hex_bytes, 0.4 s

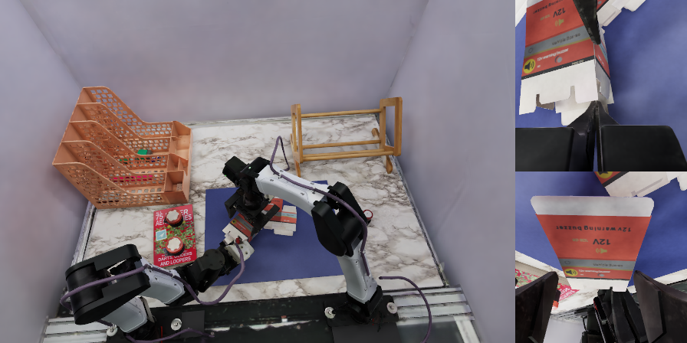R -58 858 392, -9 100 0, 76 7 -65, 87. L -82 910 328, 56 41 72, 64 33 -69, 0. Camera 934, -1 83 56, 100 2 0

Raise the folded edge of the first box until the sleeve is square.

8578048CB7977697F5056800800800800800800FFF
